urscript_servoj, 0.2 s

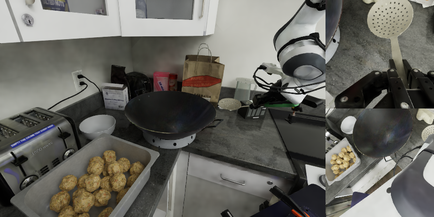R joints -36 1 1 -146 92 159 71, 438 -290 181, 64 -1 -77, -18 -97 -14, 17. Camera 47 362 492, 80 -39 -46, -44 -90 1
servoj([-0.6275, 0.0177, 0.0177, -2.5399, 1.6090, 2.7812, 1.2344])
rq_move(207)

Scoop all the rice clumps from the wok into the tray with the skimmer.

servoj([-0.6197, 0.2277, 0.0152, -2.3882, 1.8259, 2.8363, 1.0032])
rq_move(255)
